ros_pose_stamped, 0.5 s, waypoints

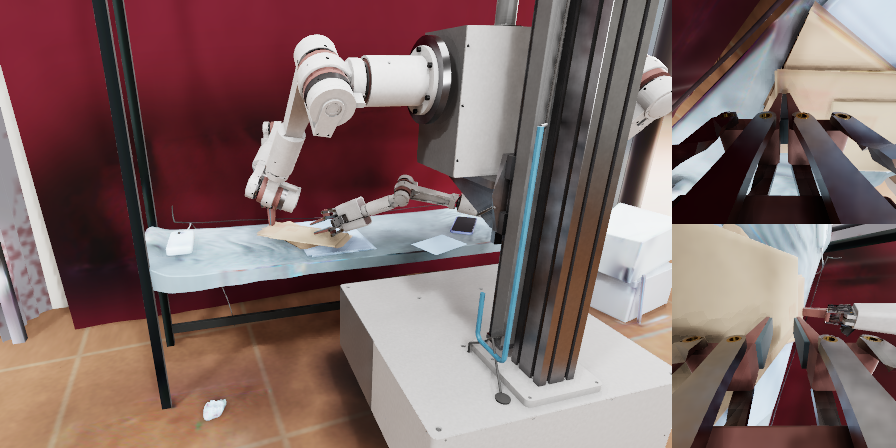R 451 291 57, 64 63 -44, 32 30 90, 24. L 601 418 40, 0 0 -100, -60 -80 0, 0. Camera -807 569 530, 91 -25 -34, -26 -97 0
right_pose: {position: {x: 0.4506, y: 0.2911, z: 0.0574}, orientation: {x: 0.332, y: 0.781, z: 0.488, w: 0.205}}
right_gripper: {position: 0.0237}
left_pose: {position: {x: 0.6009, y: 0.4179, z: 0.0399}, orientation: {x: 0.948, y: -0.318, z: 0.003, w: 0.001}}
left_gripper: {position: 0.0000}

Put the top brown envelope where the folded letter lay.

right_pose: {position: {x: 0.4390, y: 0.2825, z: 0.0551}, orientation: {x: 0.337, y: 0.781, z: 0.484, w: 0.204}}
right_gripper: {position: 0.0238}
left_pose: {position: {x: 0.6007, y: 0.4179, z: 0.0400}, orientation: {x: 0.948, y: -0.318, z: 0.003, w: 0.001}}
